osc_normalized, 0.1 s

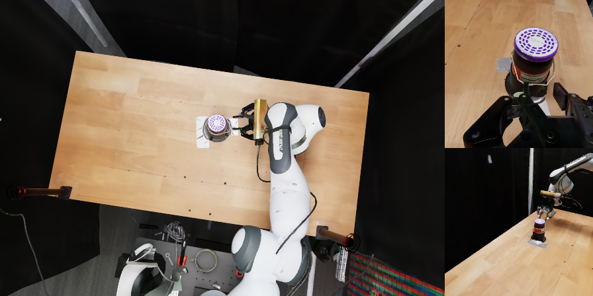R 682 42 109, -9 77 -63, 99 15 3, 40. Camera 423 47 1582, 11 2 -99, 18 -98 0

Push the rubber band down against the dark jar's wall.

[-0.002, -0.005, -0.001, 0.001, -0.002, 0.004, 0.08]
